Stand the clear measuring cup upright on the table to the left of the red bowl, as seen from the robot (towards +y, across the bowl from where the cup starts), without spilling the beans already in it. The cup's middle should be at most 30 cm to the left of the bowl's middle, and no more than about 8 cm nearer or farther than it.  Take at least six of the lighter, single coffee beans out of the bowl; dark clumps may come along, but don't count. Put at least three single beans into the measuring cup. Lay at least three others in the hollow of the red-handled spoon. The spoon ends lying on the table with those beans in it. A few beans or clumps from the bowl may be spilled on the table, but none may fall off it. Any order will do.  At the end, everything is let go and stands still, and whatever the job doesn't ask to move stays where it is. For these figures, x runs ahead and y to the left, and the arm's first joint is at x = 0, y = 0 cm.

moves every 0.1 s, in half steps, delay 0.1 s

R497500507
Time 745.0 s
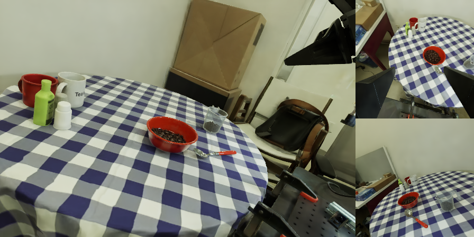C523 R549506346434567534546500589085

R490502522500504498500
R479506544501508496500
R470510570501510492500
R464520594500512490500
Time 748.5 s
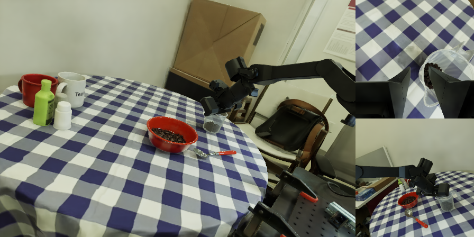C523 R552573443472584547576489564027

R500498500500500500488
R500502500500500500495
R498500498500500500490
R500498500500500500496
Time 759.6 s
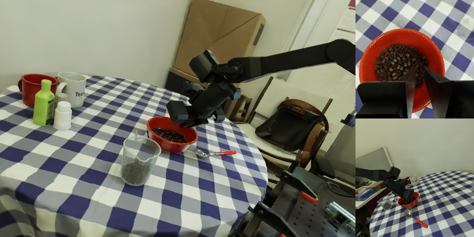C523 R525574403477588540585498553013

R493522505
R493526507
R491526508
R491526508
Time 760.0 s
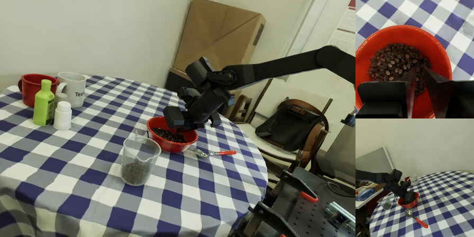C523 R524579404477588540585498553013

R493520505
R495510505
R496506501
R498504500
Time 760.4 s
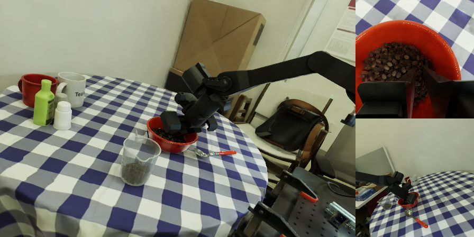C523 R523583405477589540585498553013

R498506500
R498504500
hold
R498500500500500500495
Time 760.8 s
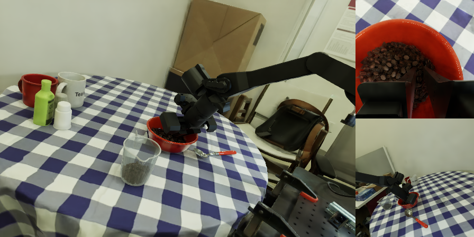C523 R523584405477588541585498553013

R500500500500500500495
R500500498500500500495
R500502498500500498495
R500500500500500500495
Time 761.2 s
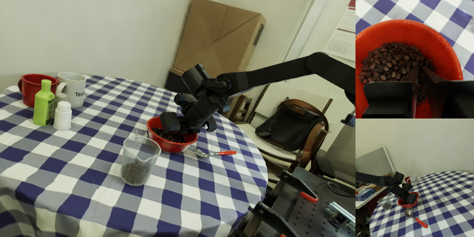C523 R523584405477588541585498553005

hold
R502502500500500500509
R500500498
R501490496
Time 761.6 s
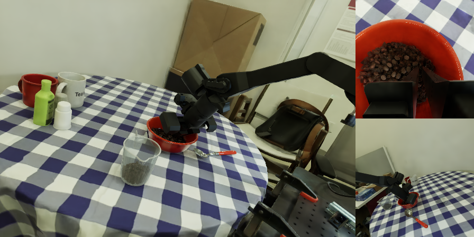C523 R523584405477588541585498553005

R505478493
R506470491
R506470491
R507476493
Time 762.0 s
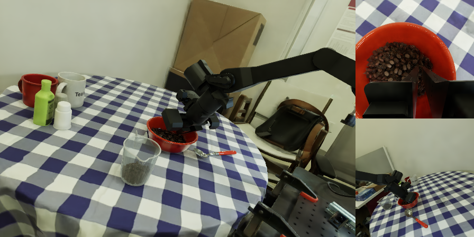C523 R524581404477588540585498553005

R507476495
R505474493
R507470493
R506470491
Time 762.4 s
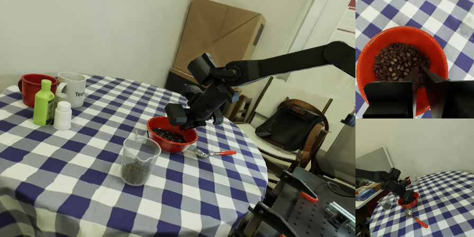C523 R525575402477588540585498553005

R505474491
R503488495
R502494500
hold
